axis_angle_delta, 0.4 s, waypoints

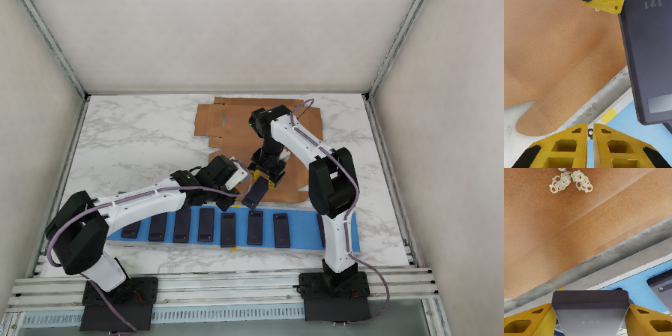R 300 -110 97, -26 11 -96, -58 -81 6, 45. L 260 -7 106, 38 -38 -84, -73 -68 -2, 3. Camera -157 -26 977, 50 -5 -87, -3 -100 4

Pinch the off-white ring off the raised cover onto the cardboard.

right position: -7.3 -9.3 -0.2; rotation: 0.11 0.00 0.99 26.4; gripper: 0.0
left position: 1.2 -1.5 2.3; rotation: -0.80 -0.59 0.09 4.1; gripper: 0.0
